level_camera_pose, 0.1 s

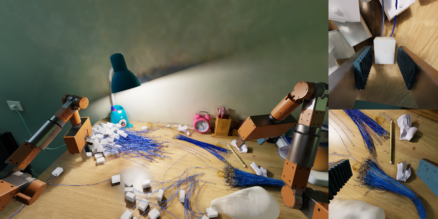R 348 417 498, -8 93 37, 98 1 19, 88. L -385 551 580, 1 100 1, 5 1 -100, 33. Base. Camera 574, 0 47 88, 100 0 0
R587604374492593537598501519088 L404638395501600501505501400033 B500500500

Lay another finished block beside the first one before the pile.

L404639395501600501505500400030
